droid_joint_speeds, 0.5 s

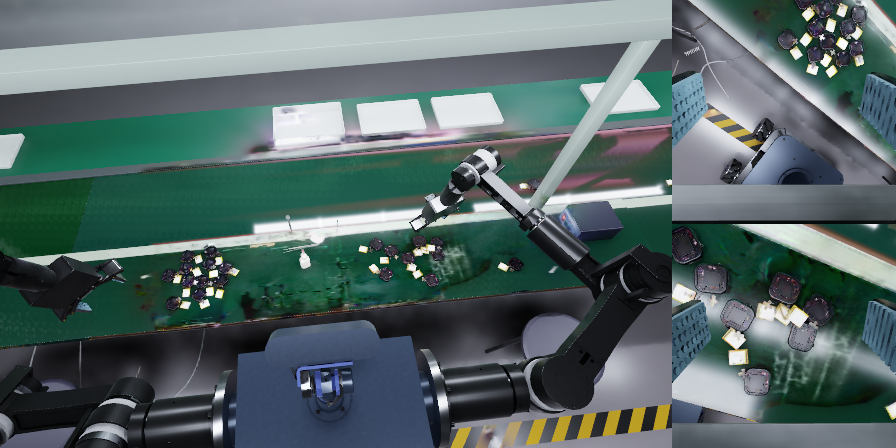R joints 9 38 -85 86 84 12, 538 -348 191, 28 0 -96, 35 -93 11, 84. L joints -55 0 -108 77 -126 119, 300 494 403, 29 2 -96, 61 -78 17, 84. Camera -119 -17 1246, 54 -3 -84, -10 -99 -3

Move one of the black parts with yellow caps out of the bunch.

[-0.50, 0.41, 0.23, -0.17, -0.45, 0.33, 0.00, 0.00, 0.00, 0.00, 0.00, 0.00, 0.00, 0.00]
